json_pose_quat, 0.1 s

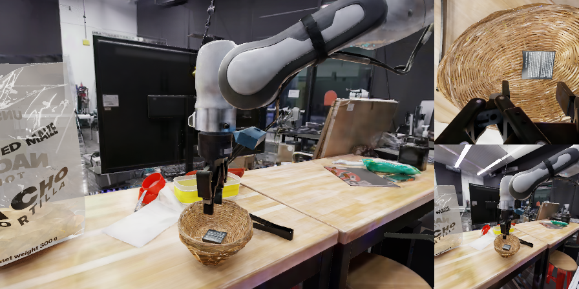R 391 296 112, -2 0 -100, -57 82 1, 56. Camera -32 604 345, 79 -58 -18, -59 -81 4
{"arm": {"position": [0.391, 0.296, 0.112], "rotation": [0.009, 0.299, -0.954, -0.001], "gripper": 0.056}}

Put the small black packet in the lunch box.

{"arm": {"position": [0.390, 0.301, 0.107], "rotation": [0.000, 0.307, -0.952, -0.002]}}
